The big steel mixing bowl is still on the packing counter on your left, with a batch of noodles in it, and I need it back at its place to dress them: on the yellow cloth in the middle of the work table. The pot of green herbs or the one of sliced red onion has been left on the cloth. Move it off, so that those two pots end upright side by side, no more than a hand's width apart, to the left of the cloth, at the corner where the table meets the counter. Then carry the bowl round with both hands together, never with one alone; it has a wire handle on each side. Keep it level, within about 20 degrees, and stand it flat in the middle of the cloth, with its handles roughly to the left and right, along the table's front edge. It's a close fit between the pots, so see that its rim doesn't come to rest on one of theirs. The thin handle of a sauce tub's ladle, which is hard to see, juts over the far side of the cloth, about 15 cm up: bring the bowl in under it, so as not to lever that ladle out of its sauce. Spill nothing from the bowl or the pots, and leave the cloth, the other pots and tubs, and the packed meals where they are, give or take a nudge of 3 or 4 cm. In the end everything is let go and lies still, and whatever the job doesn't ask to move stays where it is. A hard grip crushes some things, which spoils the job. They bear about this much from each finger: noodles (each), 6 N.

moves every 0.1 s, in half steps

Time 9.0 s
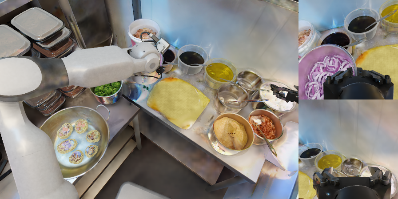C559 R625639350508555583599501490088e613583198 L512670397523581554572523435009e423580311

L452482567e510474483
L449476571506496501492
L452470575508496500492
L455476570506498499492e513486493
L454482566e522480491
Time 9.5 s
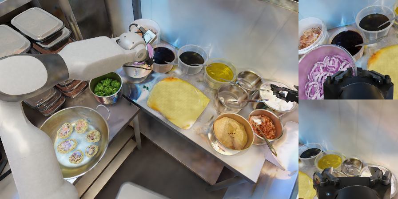C559 R625639350508555583599501490088e613583198 L501671410523582553572522435009e425577309

L452476567506496501492
L460470565508496500492
L474474549508498498492e523486495
L478480538e531480491
L478476536507498503492
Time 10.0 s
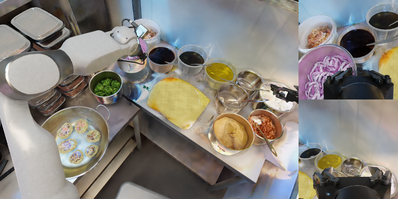C559 R625639350508555583599501490088e613583198 L493672419522581554573523435009e430575309

L480468539506498501492
L487472532
L488478527e525486492
L489478525e533482490
L486474528506498501492
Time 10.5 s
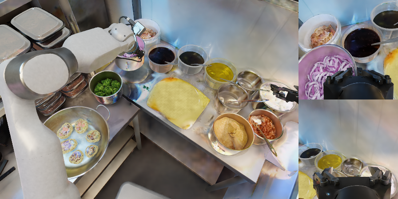C559 R625639350508555583599501490088e613583198 L490672422522582553573523435009e435575309

L488468529508498498492
L492470527508500498492
L496476519e517490494
L498478517e519490494
L499474515
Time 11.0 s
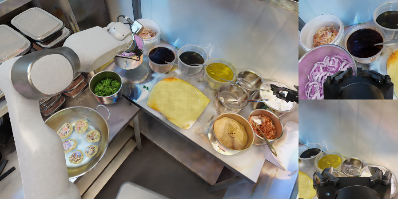C559 R625639350508555583599501490088e613583198 L489672424522581554573523435009e437574309

L499470515
L501470514
L503470514
L501478512
L502488508
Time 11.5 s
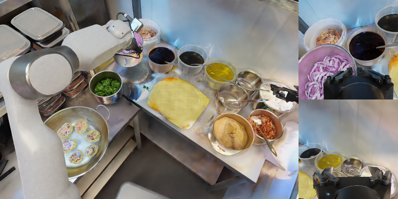C559 R625639350508555583599501490088e613583198 L489669426522580556573524436009e437573308

L503494503
hold
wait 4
L500518500
L500536500
L499564494
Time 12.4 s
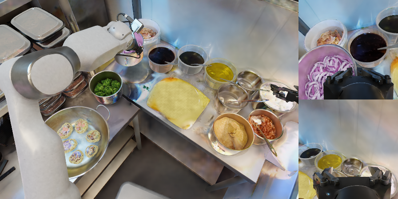C559 R625639350508555583599501490088e613583198 L489671427522579558573526437009e437575309

L498580490e517522519
L498584492e519526520
L496582493
L494578493
L496570493
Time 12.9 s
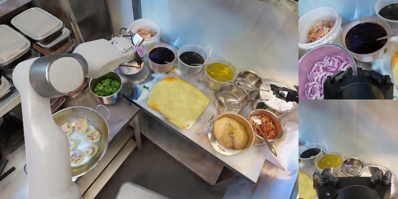C559 R625639350508555583599501490088e613583198 L490688427523579557573525436009e440580314

L496552493
L497542495
L497536497
L497534495
L497528497
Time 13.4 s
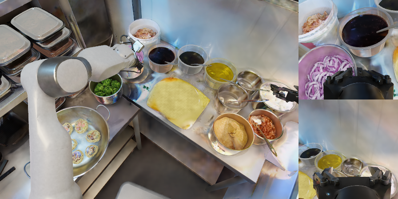C559 R625639350508555583599501490088e613583198 L489696426522579557573525436009e441584316

L500522498
L499522496
L498520499
L500520498e490516509
L500520498e490514509
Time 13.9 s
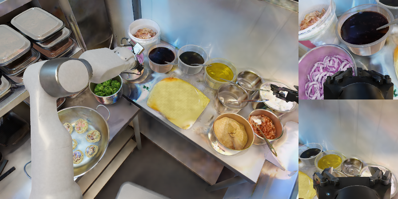C559 R625639350508555583599501490088e613583198 L489699427522579557573525436009e440587317

L499514496498498500524
L497510495498498500524
L498512492496500501520
L497518488494500499506
L497520486
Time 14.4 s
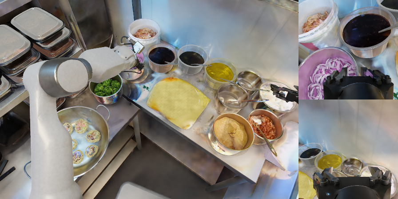C559 R625639350508555583599501490088e613583198 L489698428522578558573526437031e440587318

L496522484
L497520488
L498512492
L497506497
hold
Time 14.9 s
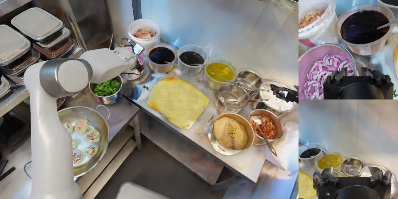C559 R625639350508555583599501490088e613583198 L489700427522580556573524437031e440587317

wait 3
R484504500498498500500 L495486489
R469510501499496502500 L491470478
R453514503499492502500 L487448468
R449516501497492503500e488480509 L483440463
R455512500497492503500e486476509 L486448466
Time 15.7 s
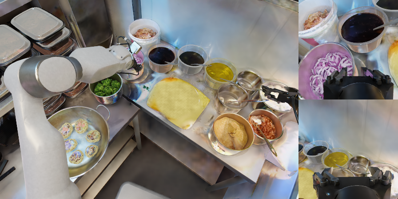C559 R617641350503556582600503494088e612582199 L486691420522580556574524437031e434579312

R453512501497492503495 L479456462
R447518500497492503495 L471458455502498500500
R434522501497490503494 L462464451501494496500
R434520501497490503500 L459474448501494494500
R434520501497490503500 L453488447499494494500
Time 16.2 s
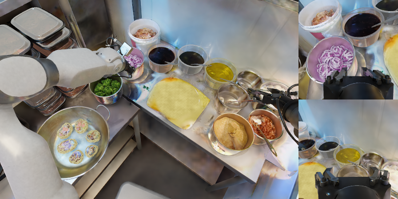C559 R603645351496559581600505502082e610579202 L478684408522579557576522439031e424570303

R434520501497490505500e488480519 L451492448499494494500
R434522501495490505495e486480520 L449494450499492496500
R438522500495490503495 L449494450499492496500
R436520500497490503495 L453494449501494494500
R434520501497490503500 L451494450501492494500
